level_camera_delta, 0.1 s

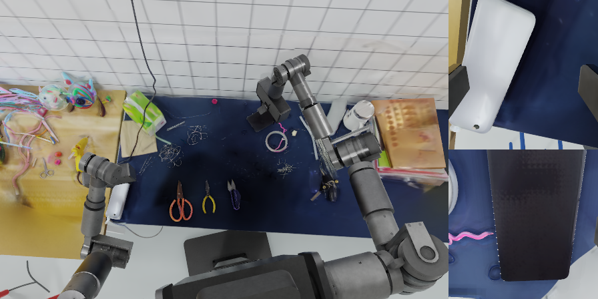R 178 1210 532, 1 100 0, -51 0 86, 80. L -378 1185 241, 0 100 0, 98 0 21, 61. Camera 1287, 0 95 30, 100 0 0

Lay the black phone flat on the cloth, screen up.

R498490490500500501500 L500500500500500500499
